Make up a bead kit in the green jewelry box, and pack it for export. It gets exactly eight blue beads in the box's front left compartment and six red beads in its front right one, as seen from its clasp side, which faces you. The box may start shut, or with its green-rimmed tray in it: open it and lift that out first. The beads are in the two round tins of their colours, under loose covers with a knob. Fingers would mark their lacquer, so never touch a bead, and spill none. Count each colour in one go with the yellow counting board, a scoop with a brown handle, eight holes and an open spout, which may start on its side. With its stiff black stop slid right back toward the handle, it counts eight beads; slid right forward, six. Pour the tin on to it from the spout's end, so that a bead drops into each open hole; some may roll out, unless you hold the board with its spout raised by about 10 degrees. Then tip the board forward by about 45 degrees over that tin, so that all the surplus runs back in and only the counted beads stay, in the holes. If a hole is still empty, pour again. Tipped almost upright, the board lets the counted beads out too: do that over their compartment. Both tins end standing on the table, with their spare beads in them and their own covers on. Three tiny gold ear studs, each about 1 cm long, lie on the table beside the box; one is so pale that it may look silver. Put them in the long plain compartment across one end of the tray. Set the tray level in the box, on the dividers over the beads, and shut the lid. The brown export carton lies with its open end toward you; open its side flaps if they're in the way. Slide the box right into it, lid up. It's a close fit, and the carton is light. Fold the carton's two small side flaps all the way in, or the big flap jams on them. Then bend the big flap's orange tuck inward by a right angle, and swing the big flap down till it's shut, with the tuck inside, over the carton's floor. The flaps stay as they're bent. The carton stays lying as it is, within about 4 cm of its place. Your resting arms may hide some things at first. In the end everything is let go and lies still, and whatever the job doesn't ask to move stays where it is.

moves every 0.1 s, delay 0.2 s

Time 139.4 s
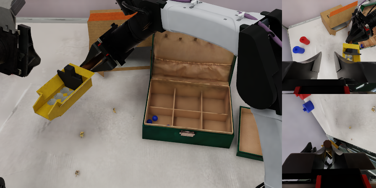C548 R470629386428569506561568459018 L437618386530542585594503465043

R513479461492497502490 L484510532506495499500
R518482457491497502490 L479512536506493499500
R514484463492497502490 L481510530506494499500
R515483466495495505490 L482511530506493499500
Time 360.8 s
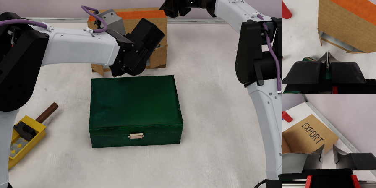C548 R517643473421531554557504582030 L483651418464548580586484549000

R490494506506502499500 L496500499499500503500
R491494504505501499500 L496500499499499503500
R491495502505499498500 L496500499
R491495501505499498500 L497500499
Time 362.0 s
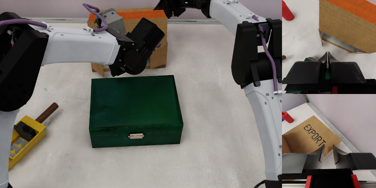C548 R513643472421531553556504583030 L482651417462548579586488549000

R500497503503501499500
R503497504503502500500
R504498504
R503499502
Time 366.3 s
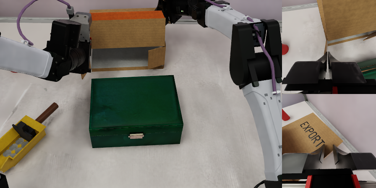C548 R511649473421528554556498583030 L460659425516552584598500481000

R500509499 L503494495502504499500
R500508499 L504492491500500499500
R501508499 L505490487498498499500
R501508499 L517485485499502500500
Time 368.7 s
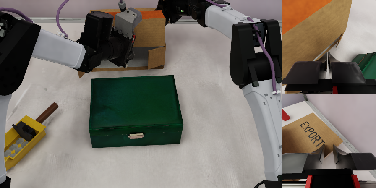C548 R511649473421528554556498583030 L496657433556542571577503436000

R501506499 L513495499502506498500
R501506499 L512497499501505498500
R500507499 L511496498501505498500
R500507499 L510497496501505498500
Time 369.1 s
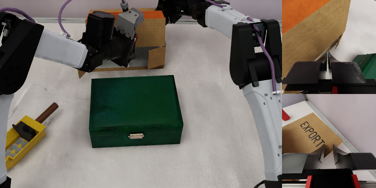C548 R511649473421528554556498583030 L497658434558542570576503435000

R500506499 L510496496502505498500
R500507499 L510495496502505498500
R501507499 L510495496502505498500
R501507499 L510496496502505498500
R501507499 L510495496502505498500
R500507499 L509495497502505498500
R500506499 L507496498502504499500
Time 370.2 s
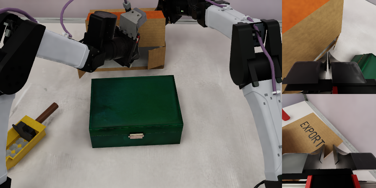C548 R511649473421528554556498583030 L500657433561541568573502432000

R501506499
R500506499
R500507499 L504498502503501498500
R500506499 L509497503506503496500
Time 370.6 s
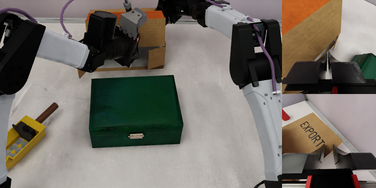C548 R511649473421528554556498583030 L500657433562540568573503432000

R500506499 L513500504507505495500
R500507499 L516505503508506496500
R500506499 L515509503506504496500
R501506499 L513510504505503497500
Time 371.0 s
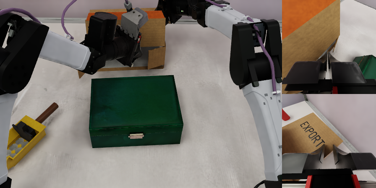C548 R511649473421528554556498583030 L502657434564535568571504430000

R500506499 L508512504501498499500
R500506499 L504514504497495501500
R500507499 L505508504497495501500
R501507499 L506504504498496500500
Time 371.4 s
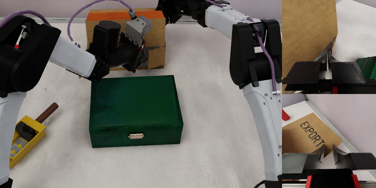C548 R511649473421528554556498583030 L506663435567533567569505428000

R501506499 L504503502498497500500
R501507499 L503503500
R500506499 L502502498497499500500
R500507499 L501501498
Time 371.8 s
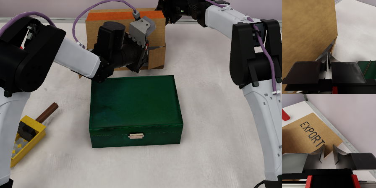C548 R511649473421528554556498583030 L508663436565533568570506429000

R500506499 L504503492494502500500
R500506499 L507504486490504500500
R500506499 L510502483487506500500
R500506499 L512498480486506500500
R501506499 L511494482487505501500
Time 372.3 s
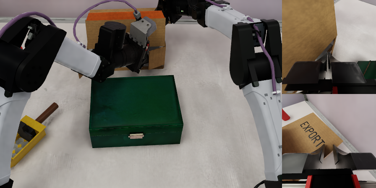C548 R511649473421528554556498583030 L508664435566536566569505428000

R501507499 L509490484489502502500
R501506499 L505486488491498504500
R500507499 L501481492493495505500
R500507499 L502477492493492504500
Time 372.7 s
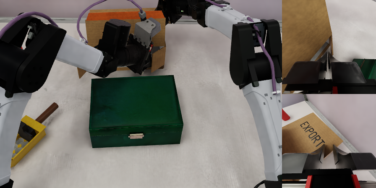C548 R511649473421528554556498583030 L511665433568542560566501425000

R500506499 L503474493494489503500
R500506499 L507475492494487502500
R500507499 L510478491495485501500
R500507499 L511481491496484501500
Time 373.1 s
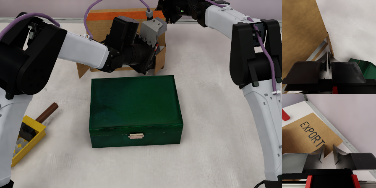C548 R511649473421528554556498583030 L513665430563550560569500427000

R501506499 L511484493497483501500
R501507499 L510485496497482500500
R501506499 L510486500498481499500
R500506499 L510490502498481499500
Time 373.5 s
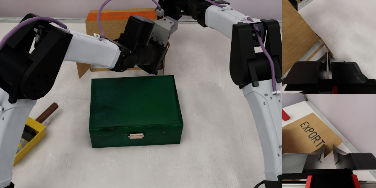C548 R511649473421528554556498583030 L519662428555553564576501434000

R500507499 L509496503498481499500
R500506499 L505502503498484500500
R500506499 L502503502498487500500
R500506499 L499500502499493499500
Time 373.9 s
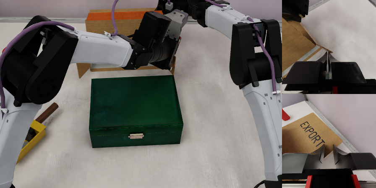C548 R511649473421528554556498583030 L526658428547551572583500445000

R500506499 L499495503500498498500
R500507499 L495495498499498500500
R500506499 L491496493497497501500
R501507499 L488490487497497501500
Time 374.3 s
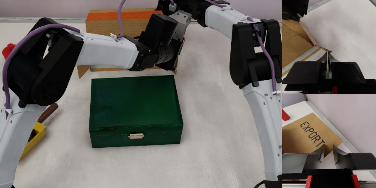C548 R511649473421528554556498583030 L526658428545551573585501447000

R501507499 L483484483497496502500
R501506499 L481478479497497501500
R500507499 L481469478498497500500
R500506499 L487465485501497497500
R500506499 L492467492503498496500
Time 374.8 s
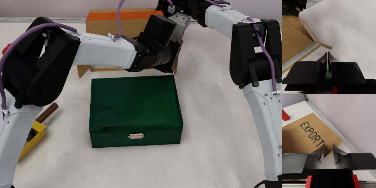C548 R511649473421528554556498583030 L524657424545553572585501447000

R500506499 L494479495502498497500
R500507499 L494489495
R500506499 L493492495
R501506499 L493492495
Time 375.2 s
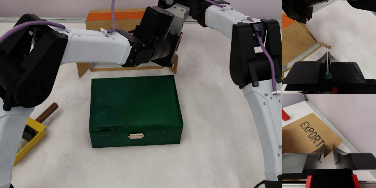C548 R511649473421528554556498583030 L524650423546550573584500446000

R501506499 L494491495
R501507499 L495490496
R500507499 L497488499501498498500
R500506499 L498491500
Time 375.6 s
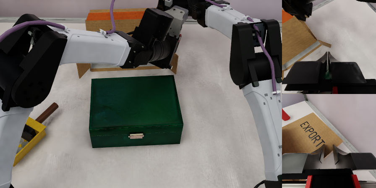C548 R511649473421528554556498583030 L523651422546551573584501446000

R500506499 L498498501
R500506499 L498504500
R500506499 L498506500
R501506499 L499506500
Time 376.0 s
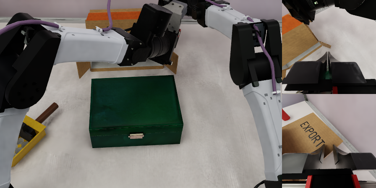C548 R511649473421528554556498583030 L522647422546549574585499448000

R501507499 L499505500
R501507499 L500504500
R500506499 L500504500
R500507499 L500504500
R500506499 L500504500
R500507499 L500504500
R501504497496500499500 L496505495497498502500
R501501494494500499500 L493505491496497504500
R502492493494499499500 L492502485495495504500
R501483492495498499500 L492497480495495503500
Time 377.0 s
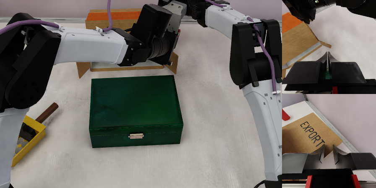C548 R511649473421528554556498583030 L522648422545550574586499449000

R504473493498497500500 L490487471494494502514
R506464495502495501500 L486477463492492501509
R505464498504496502500 L487475471494493500507
R512465500505496503500 L486472469494492500506
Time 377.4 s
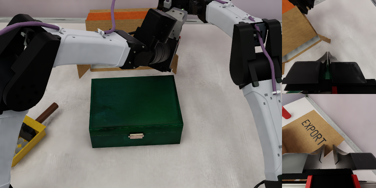C548 R512649471421535551555502584030 L520649415539557572588500453011

R519466504507497504500 L484475468493491500508
R525465506508498504500 L482478461491490502507
R524465507508499504500 L485481468493492501500
R528462510510501503500 L485478466493491501513
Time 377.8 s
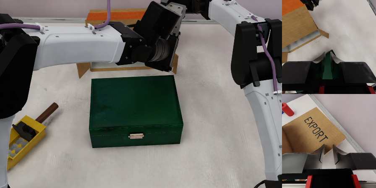C548 R514649468419536546551505586030 L518641405535561572591497459016

R530458512512502503500 L483478466493489501513
R533454514514502503500 L481477460492488502509
R529454514514503502500 L485477470495490501500
R529450514516504502500 L485474468496489500514
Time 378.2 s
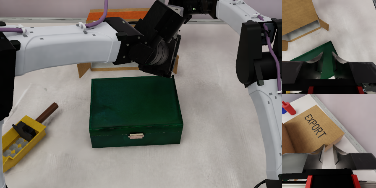C548 R519649468418536544550508586030 L515638396530566569593496464028

R526445513519506502500 L482474468497487500514
R519429515525505503500 L480475461496485501511
R510412519530503503500 L483478471498488501518
R504392527535502504500 L487482484499491500517
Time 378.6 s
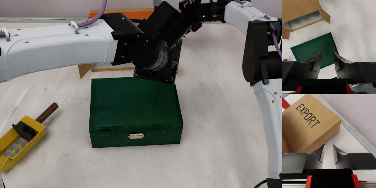C548 R529662465421544543554518582030 L513634384522570568596495474042

R502384530537501504500 L488488497500494500513
R502388528535501504500 L489491503501495501500
R502395526533500504500 L491490504501496501500
R502400525532500504500 L492490505502497500500
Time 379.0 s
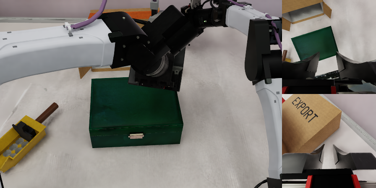C548 R529660465422543545555516582030 L512631378520572567597494477059

R501404524531500504500 L494490504
R501411523529500504500 L496493504
R499425519525500503500 L498495502
R500447509518502503500 L495497486499496500500
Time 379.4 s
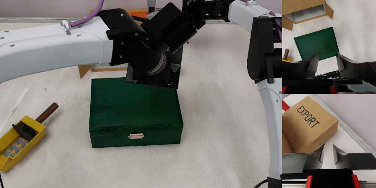C548 R530651467422539549556509583030 L510630379518571568598495480059

R501473499510504502500 L492498471498492501500
R503496492503506501500 L489498461498489502500
R504512486498506501500 L489504454499488502518
R505518484497506500500 L488512454501486501518
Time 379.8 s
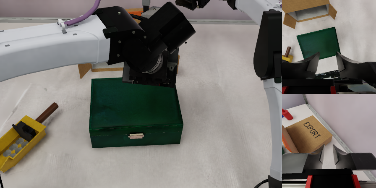C548 R531631468422527556557494582030 L508628374513571569599495486059

R504517487497505500500 L486516465501487502514
R504512486498505500500 L486528470503487502506
R504508485500505501500 L486539474504487503506
R504510483499505501500 L487542477505488503500
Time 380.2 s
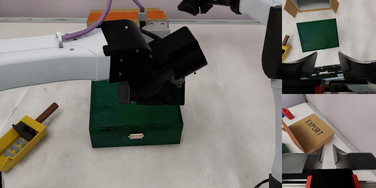C548 R532632463424529558559496580030 L508629362508570571600493495078

R505511479499506501500 L494545479507490500500
R505511477499507500500 L500548483508491497500
R506513474498507500500 L503551487509492496500
R505513473499507500500 L502554491508494497500
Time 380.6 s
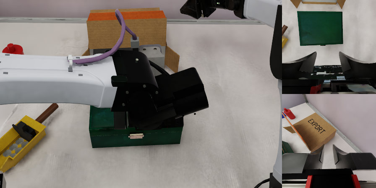C548 R534632456425529560561497579030 L505637356502567574600492504081

R504513471499507500500 L500557495508496500500
R504517469498507500500 L495560497507497502500
R502517479498506501500 L496547498506499503500
R502518477499507501500 L493540504503501506500
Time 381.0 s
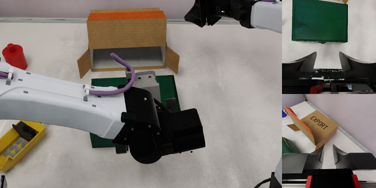C548 R536631446428530563565497576030 L505650353500562578599488509081

R503521472499509500500 L491534510501504509500
R503526467497509500500 L488534512500505511500
R501527465498511500500 L485534511499505513500
R498527467500513500500 L487531508497504512500
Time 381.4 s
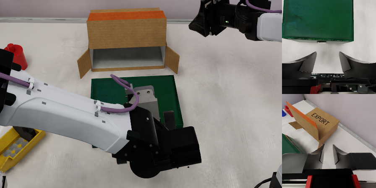C548 R539633437432531567570498572030 L505658354500560580599488509081

R498532470499513500500 L489527503496504510500
R494541480498513500500 L488524499496503510500
R492547492498512501500 L486522495496502510500
R490553497497512501500 L486521493496501510500
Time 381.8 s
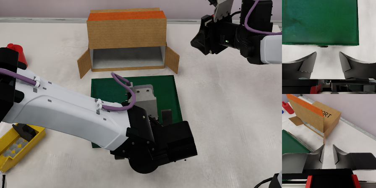C548 R539638424440533573576498565030 L504661358499560580599491508081

R490553498496511500500 L485521492496501510500
R490553499494508499500 L485521492496501510500
R492547499494505499500 L487520493496501509500
R492543499494502499500 L488520493497501508500
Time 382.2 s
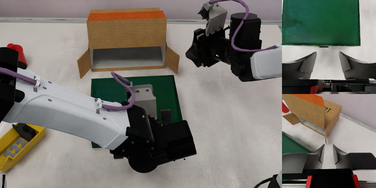C548 R536647423445534576581498559030 L503661358498560580599492509081

R493541497494501499500 L489520493497501508500
R492540496494500498500 L489520493497501508500
R491537495494500498500 L489519494497501508500
R492535495494500498500 L491514495497501506500
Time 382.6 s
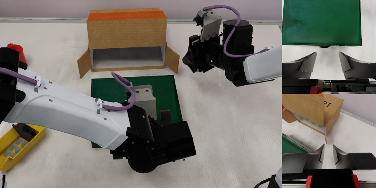C548 R535653423446536576581499558030 L502663358496560580599494509081

R492534496495500498500 L495507496498501503500
R493534496495500498500 L499501498
R493533497495500498500
R494529497496500499500
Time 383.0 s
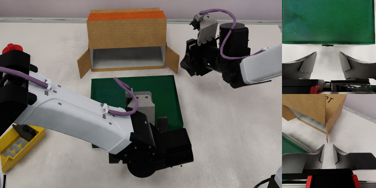C548 R534655423446539575581500559030 L500666357493562578600500509081

R494525498497500499500
R495522498
R495521498
R495521499
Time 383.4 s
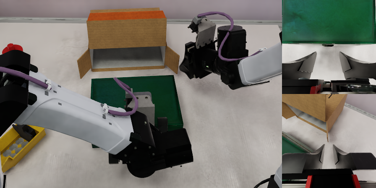C548 R533658422446540574581501559030 L499667357493562578600500509081

R495521498
R496520498
R498514498
R500507498
R501503498
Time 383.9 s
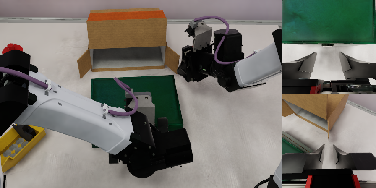C548 R532662422446542573580501560030 L500667357494562578600500509081

R501503497
R501504497
R500503497
R500502498
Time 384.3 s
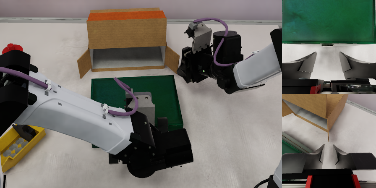C548 R532662423446541573581500559030 L500667357494562578600500508081

hold
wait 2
R496504499498497499500
R492508498496494499500
R488507504496493498494
